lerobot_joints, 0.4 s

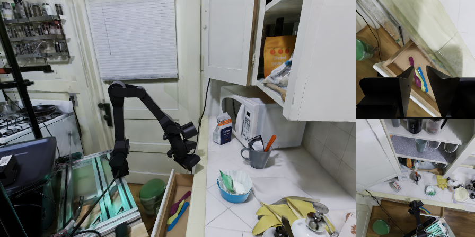R joints -18 96 40 -15 4 -27, 289 -103 -16, 28 -15 -95, 13 -97 19, 27. Camera -73 -691 510, 45 82 -36, 87 -50 -4
{"j1.pos": -17.6, "j2.pos": 96.1, "j3.pos": 39.5, "j4.pos": -15.3, "j5.pos": 3.5, "j6.pos": -27.3, "grip.pos": 31}

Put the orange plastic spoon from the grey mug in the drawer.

{"j1.pos": -14.5, "j2.pos": 100.3, "j3.pos": 54.5, "j4.pos": -37.6, "j5.pos": 7.9, "j6.pos": -23.5, "grip.pos": 31}
